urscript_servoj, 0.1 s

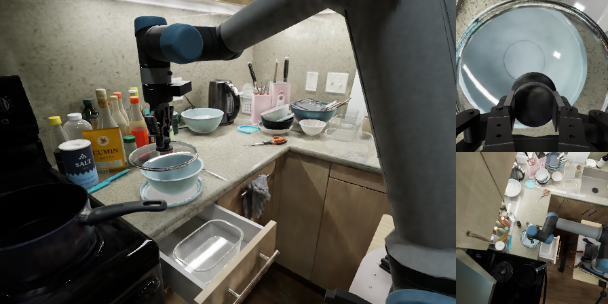R joints -189 -65 84 -110 -90 142, 662 35 177, 1 0 -100, -48 87 -1, 31. Camera 103 429 420, 58 -71 -39, -77 -63 0
servoj([-3.2914, -1.1373, 1.4732, -1.9149, -1.5702, 2.4857])
rq_move(162)

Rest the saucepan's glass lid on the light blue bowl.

servoj([-3.3274, -1.1267, 1.5031, -1.9444, -1.5706, 2.4336])
rq_move(255)
